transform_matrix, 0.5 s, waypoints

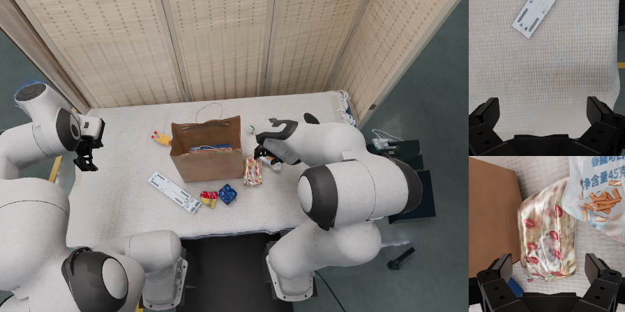R 388 -183 124, 5 39 -92, -16 -90 -40, 72. L 327 420 341, 0 -1 -100, -100 2 0, 85. Camera -122 -35 1132, 47 -2 -88, -6 -100 -1
right matrix: 0.986 -0.156 0.054 0.388 -0.165 -0.905 0.393 -0.183 -0.012 -0.396 -0.918 0.124; gripper: 0.072
left matrix: -0.020 -1.000 -0.003 0.327 -1.000 0.020 -0.005 0.420 0.005 0.003 -1.000 0.341; gripper: 0.085

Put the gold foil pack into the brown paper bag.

right matrix: 0.994 -0.098 0.039 0.390 -0.105 -0.901 0.420 -0.182 -0.006 -0.422 -0.906 0.109
left matrix: -0.019 -1.000 -0.003 0.327 -1.000 0.019 -0.005 0.420 0.005 0.003 -1.000 0.341
